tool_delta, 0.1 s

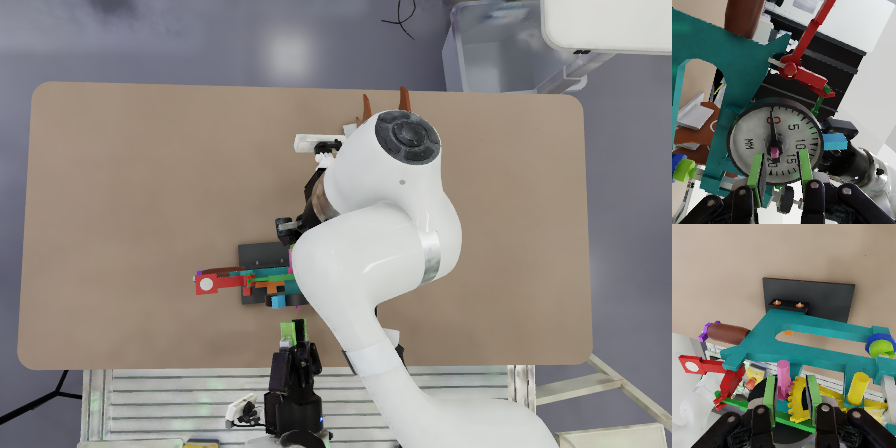R -2 764 34, -29 92 -26, 94 33 9, 25. L -21 797 -104, -8 1 100, -45 -89 -3, 27. Camera 1020, 6 99 8, 100 -6 0

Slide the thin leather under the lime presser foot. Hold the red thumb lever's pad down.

R511510492497501499495 L505511498505503498501
